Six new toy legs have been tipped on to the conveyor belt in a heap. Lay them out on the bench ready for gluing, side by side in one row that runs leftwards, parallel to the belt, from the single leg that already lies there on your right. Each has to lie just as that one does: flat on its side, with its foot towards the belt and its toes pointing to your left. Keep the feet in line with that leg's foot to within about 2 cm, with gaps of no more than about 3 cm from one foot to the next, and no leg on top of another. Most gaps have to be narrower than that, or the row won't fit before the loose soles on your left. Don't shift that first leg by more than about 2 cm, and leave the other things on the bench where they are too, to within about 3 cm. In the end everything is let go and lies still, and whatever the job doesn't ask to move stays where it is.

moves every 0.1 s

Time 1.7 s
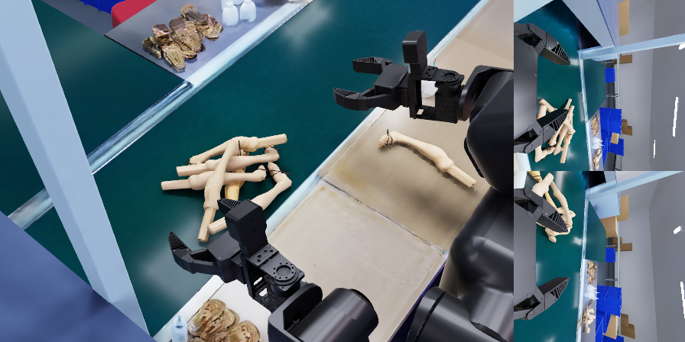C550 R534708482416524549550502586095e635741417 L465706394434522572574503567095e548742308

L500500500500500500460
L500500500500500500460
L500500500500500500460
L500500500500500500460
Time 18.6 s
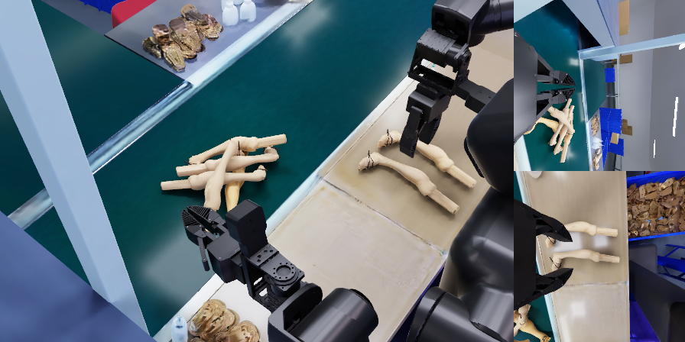C550 R580740459495599485432486428062e657658476 L465706394434522572574503567005e548742308

hold
hold
hold
hold
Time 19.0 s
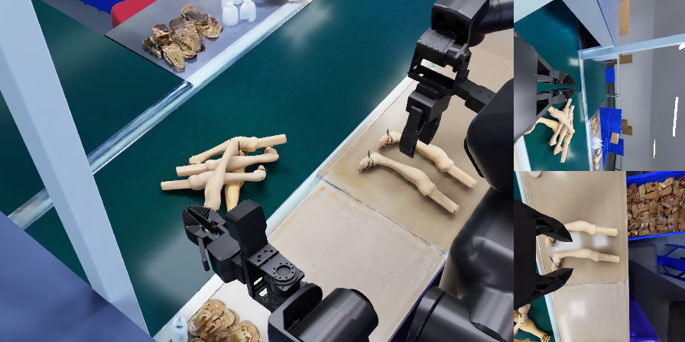C550 R579740459495599485432485428062e657658476 L465706394434522572574503567005e548742308

hold
R485499499501505500500
R470497498502510500500
R467495497502510501500
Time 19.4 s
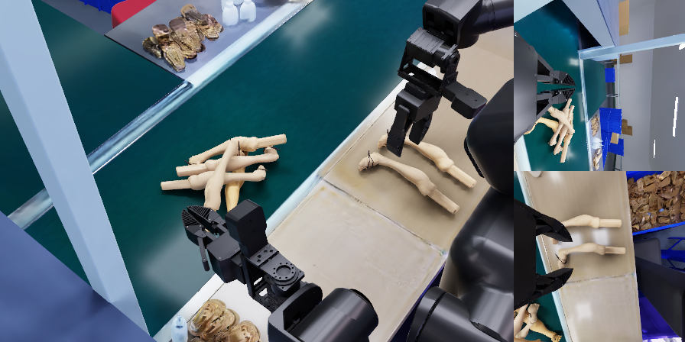C550 R572739459494599487425486435062e652655477 L465706394434522572574503567005e548742308

R467496496501510501500
R465496496501510500500
R464496497501510500500
R478498499501506501500
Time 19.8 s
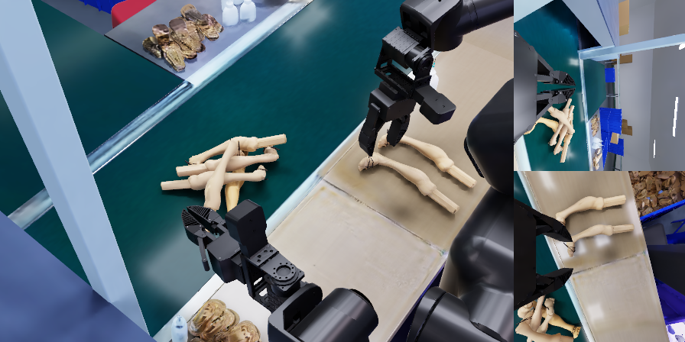C550 R559737457491599489416487447062e641651478 L465706394434522572574503567005e548742308

R478498499501507501500
R470497498501510500500
R463495498501511501500e471497502
R477497499501506501500e484502501
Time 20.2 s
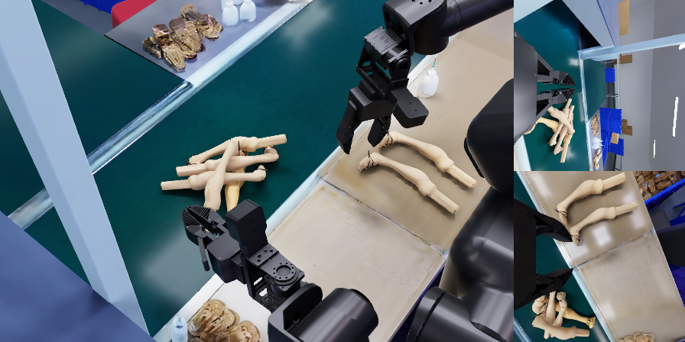C550 R548736457489599491411487457062e634649479 L465706394434522572574503567005e548742308

R478498498500506500500
R470497498501510501500
R463495499501511502500
R478497498500506501500
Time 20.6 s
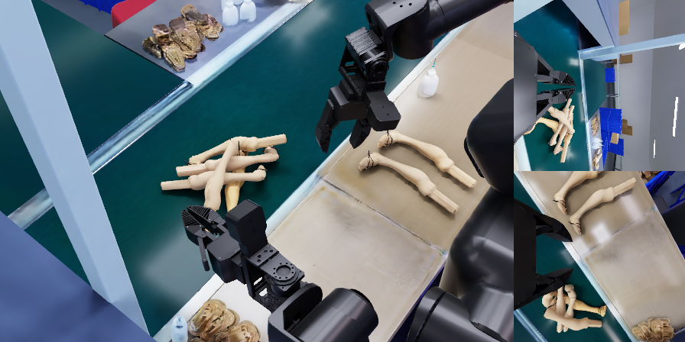C550 R537735456488599493406486469062e625647478 L465706394434522572574503567005e548742308

R477497500501507501500
R469497499501510501500
R462495497501511501500
R477497499500506501500
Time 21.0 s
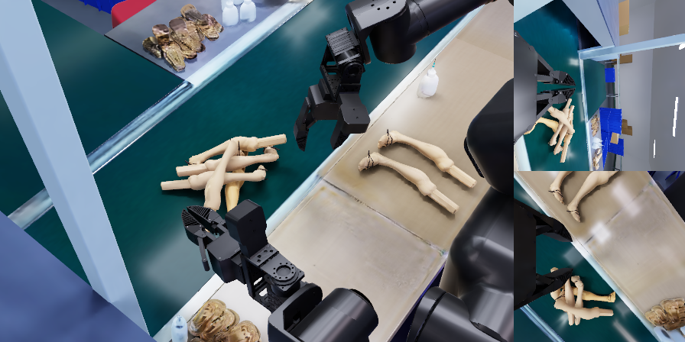C550 R526734456486599496403486481062e615646477 L465706394434522572574503567005e548742308

R476497499500506502500
R469497499500510502500
R462495497501511502500
R477497499501507501500
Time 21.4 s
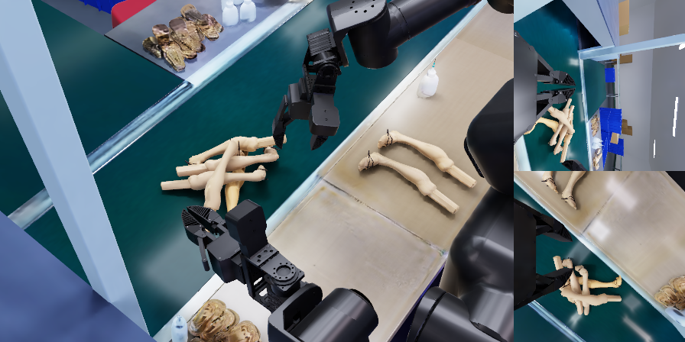C550 R514732455484599498402484494062e604646473 L465706394434522572574503567005e548742308

R476497498500507501500e482507495
R468496499500510502500e475509492
R462495496500511502500
R477497498500506501500
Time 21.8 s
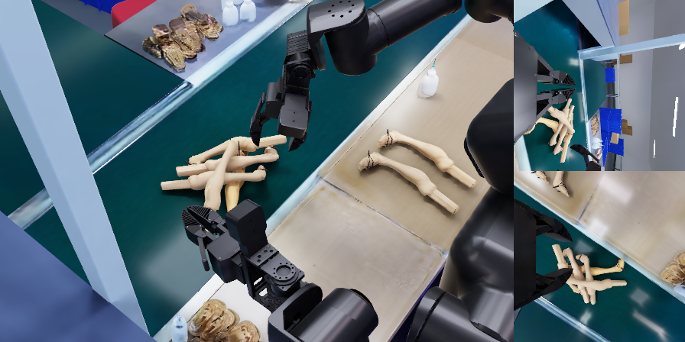C550 R502731454482598501402482506062e595648470 L465706394434522572574503567005e548742308

R477497498500506502500
R470497499500510502500
R465495496500510502500
R476497499500507502500
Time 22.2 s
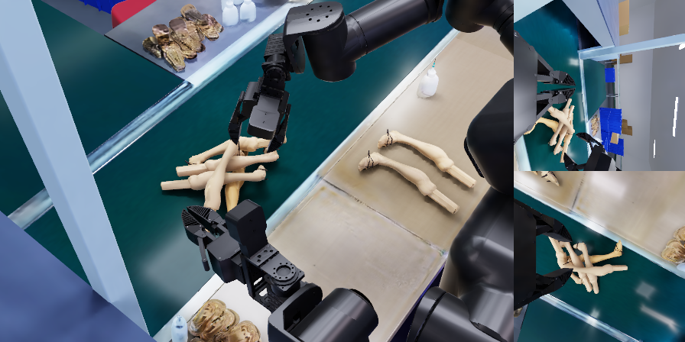C550 R492729453480598503404480518062e586650465 L465706394434522572574503567005e548742308

R481497500500506502500
R481498500500506501500
R481497498500505501500
R486498499500505501500e489509493
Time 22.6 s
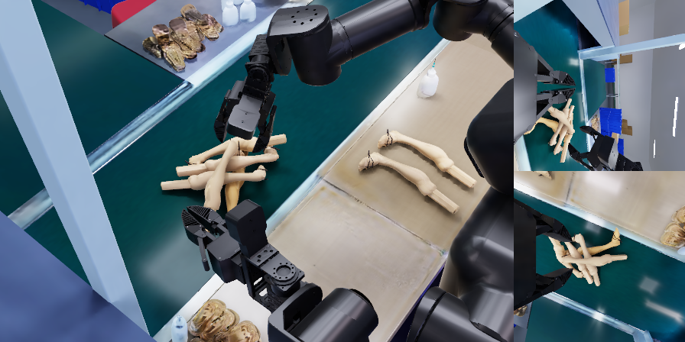C550 R485728453479598505406479526062e581651460 L465706394434522572574503567005e548742308

R489499500500504501500e492509495
R490500499
R491498500500502501500
R491498500
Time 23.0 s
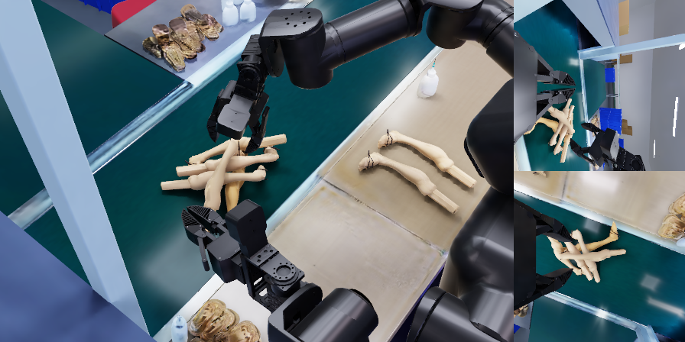C550 R482728453479598505407478529062e578653459 L465706394434522572574503567005e548742308

R491499500500503501500
R492499500
R495499500
R498499500
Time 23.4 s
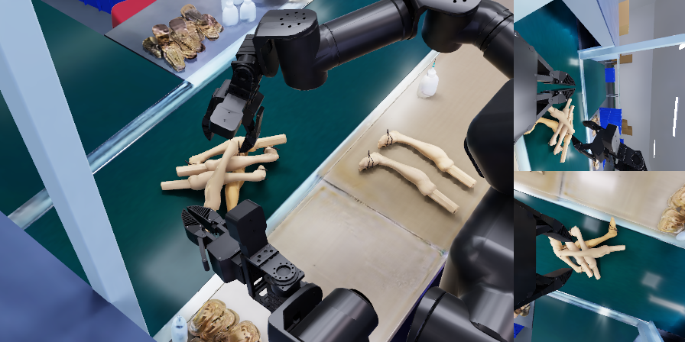C550 R479728453478597505408477532062e576654457 L465706394434522572574503567005e548742308

hold
hold
R499515500501500502469
R500530501501500504469
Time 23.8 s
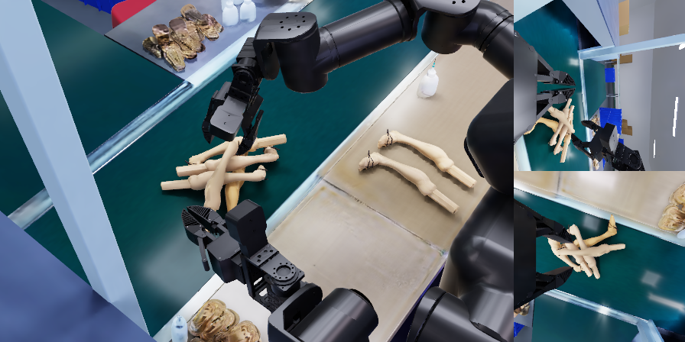C550 R478729453476597506408476532056e576655457 L465706394434522572574503567005e548742308

R503530501501499502475
R500524503501499501491
R495522503
R496521503
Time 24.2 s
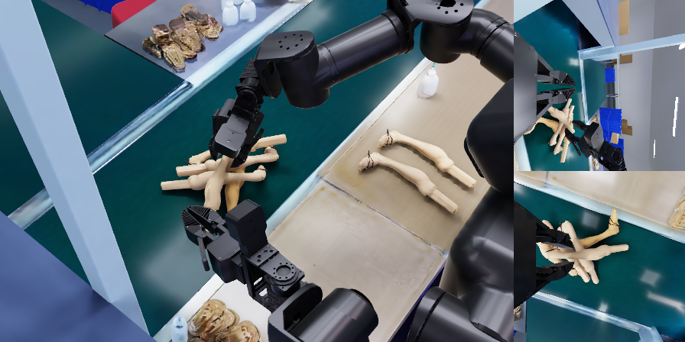C550 R478740453474596506409473531031e576661458 L465706394434522572574503567005e548742308

R497516503e497517498
R497507503501500501469e499512500
R499503500500501500469
R499499502501500500479
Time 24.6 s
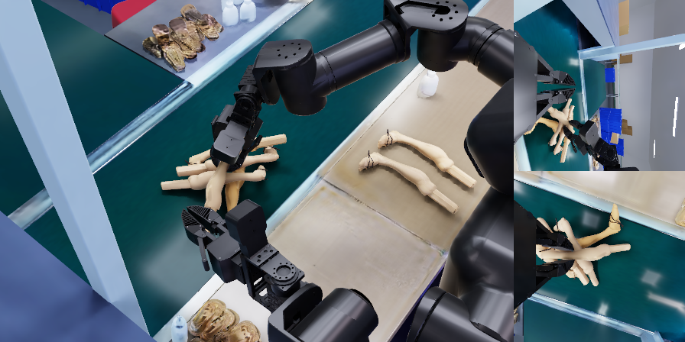C550 R477744453474596506409473531021e575665458 L465706394434522572574503567005e548742308

R499499501501500500480
R500499502500500501480
R500499502500500501480
R499487501
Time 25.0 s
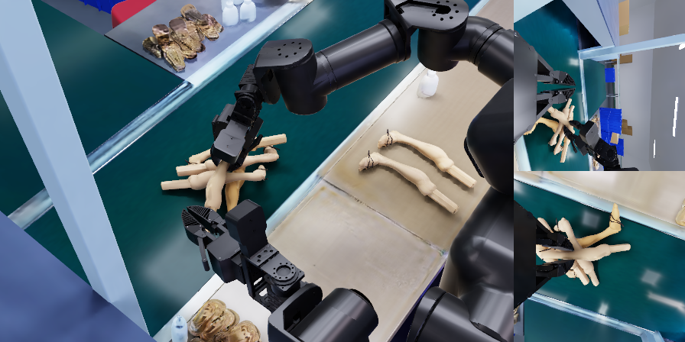C550 R477744454474596506409473531021e576664458 L465706394434522572574503567005e548742308

R499475500
R499458500
R501450500
R507447499
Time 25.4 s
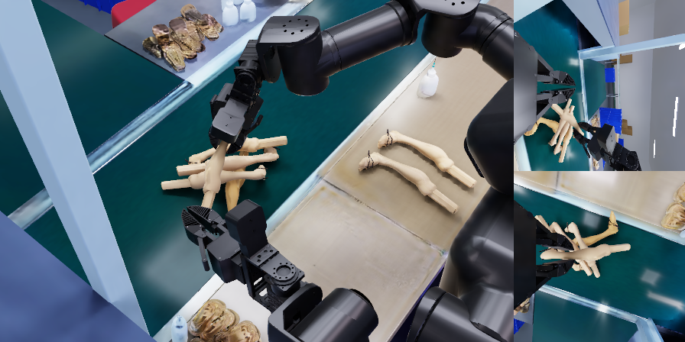C550 R478728454474596507409473530021e577657459 L465706394434522572574503567005e548742308

R513449499
R509470498e510490507
R502489498e503501503
R502503498
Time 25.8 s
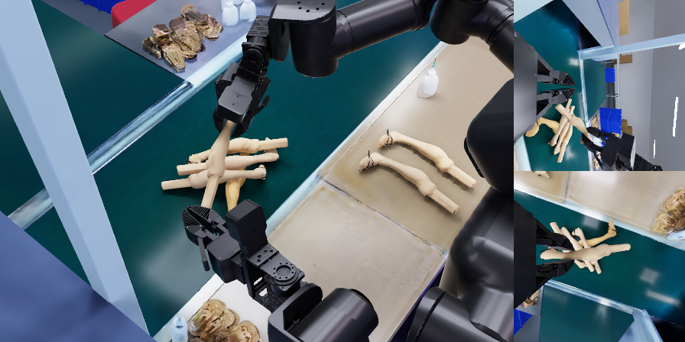C550 R480717453473596506409472530021e581652461 L465706394434522572574503567005e548742308

hold
hold
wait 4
R514498498498493501490
R529497496495487502490
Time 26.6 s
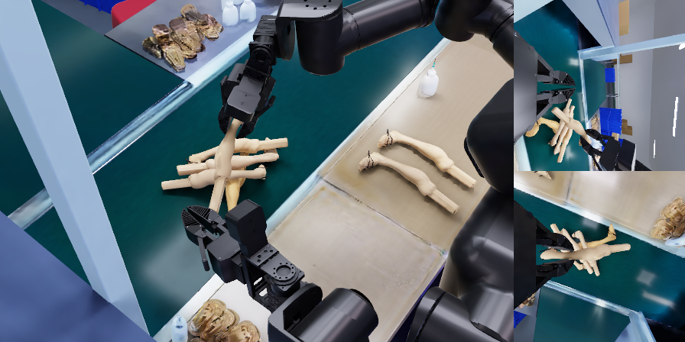C550 R485718453472596502407472525021e585652464 L465706394434522572574503567005e548742308

R525497499495490501490
R525499495495489502490
R532501492493485503490
R526502497495489502490
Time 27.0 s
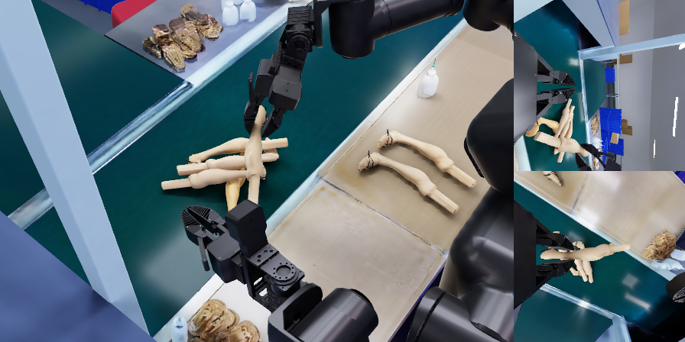C550 R496717452470595490405471511021e599654473 L465706394434522572574503567005e548742308

R525503495495489503490
R530504492494486504490
R525505499495490503490
R525505496496489504490
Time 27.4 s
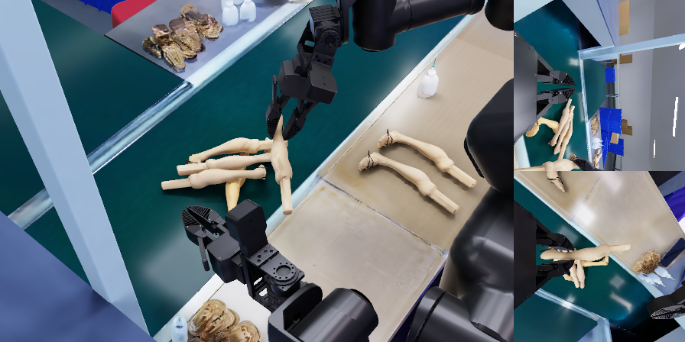C550 R506718450467592478406466497021e612657478 L465706394434522572574503567005e548742308

R530506494495486506490
R525506498496490504490e527515506
R525507497495491504490e526516505
R530507494494487507490
